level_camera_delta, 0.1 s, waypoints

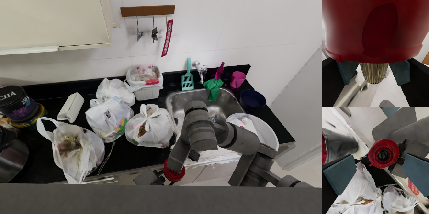R 82 552 218, 0 100 1, -50 0 -87, 74. L 59 690 203, 78 3 62, 62 1 -78, 49. Base. Camera 1014, 1 77 64, 100 -1 0

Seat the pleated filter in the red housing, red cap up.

R494512497500501500499 L500500500499499500493 B500500500
